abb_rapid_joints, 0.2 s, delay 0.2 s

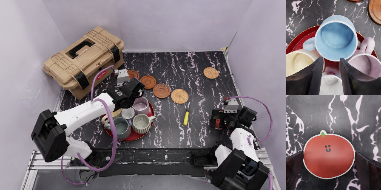R joints -36 51 13 -14 -23 -27, 196 -383 23, 69 -1 -72, -2 -100 0, 88. L joints -46 83 61 -38 -42 -49, 291 134 150, 73 20 -65, 26 -97 0, 28. Camera -126 22 852, 51 2 -86, 0 -100 -3
T_ROB_R: MoveAbsJ [-36.0,51.2,12.9,-13.9,-23.4,-26.6], vmax, fine, tool0;
T_ROB_R: g_MoveTo 88.4;
T_ROB_L: MoveAbsJ [-46.3,83.3,60.7,-37.6,-41.9,-49.2], vmax, fine, tool0;
T_ROB_L: g_MoveTo 27.6;

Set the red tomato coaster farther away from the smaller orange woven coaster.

T_ROB_R: MoveAbsJ [-36.2,52.8,12.8,-12.9,-24.2,-27.5], vmax, fine, tool0;
T_ROB_R: g_MoveTo 70.7;
T_ROB_L: g_MoveTo 27.2;
